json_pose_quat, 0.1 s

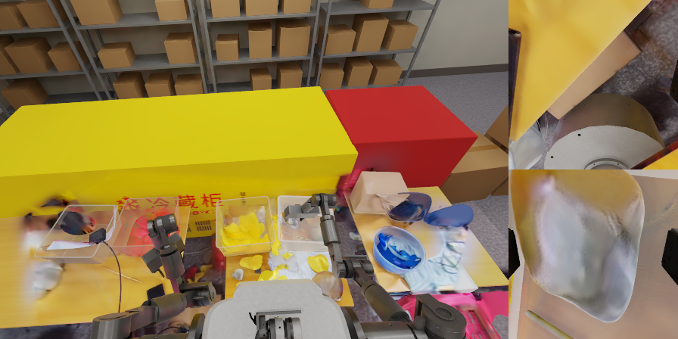R 683 -192 42, 29 20 -94, 7 -98 -18, 83. L 400 425 132, -6 0 -100, 68 -74 -4, 94. Camera -106 33 1266, 70 -1 -71, -4 -100 -3
{"right": {"position": [0.683, -0.192, 0.042], "rotation": [0.097, -0.983, -0.022, -0.152], "gripper": 0.083}, "left": {"position": [0.400, 0.425, 0.132], "rotation": [0.012, -0.931, -0.363, 0.025], "gripper": 0.094}}

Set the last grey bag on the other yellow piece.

{"right": {"position": [0.687, -0.190, 0.030], "rotation": [0.097, -0.983, -0.022, -0.153]}}
